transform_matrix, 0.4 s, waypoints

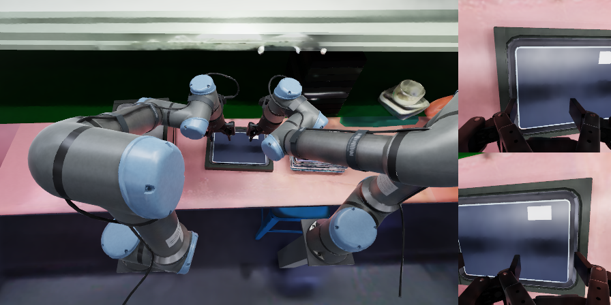R 393 -112 88, 1 17 -98, -6 -98 -18, 71. L 404 49 88, -1 -17 -99, -7 -98 17, 71. Camera -135 44 943, 48 -3 -87, -3 -100 2
right matrix: 0.998 -0.059 0.011 0.393 -0.060 -0.983 0.175 -0.112 0.001 -0.175 -0.985 0.088; gripper: 0.071
left matrix: 0.997 -0.071 -0.012 0.404 -0.072 -0.983 -0.170 0.049 0.001 0.170 -0.985 0.088; gripper: 0.071

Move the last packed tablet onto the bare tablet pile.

right matrix: 0.998 -0.061 0.009 0.392 -0.062 -0.983 0.173 -0.113 -0.002 -0.173 -0.985 0.059; gripper: 0.070
left matrix: 0.997 -0.072 -0.013 0.403 -0.073 -0.983 -0.171 0.049 0.000 0.171 -0.985 0.059; gripper: 0.070
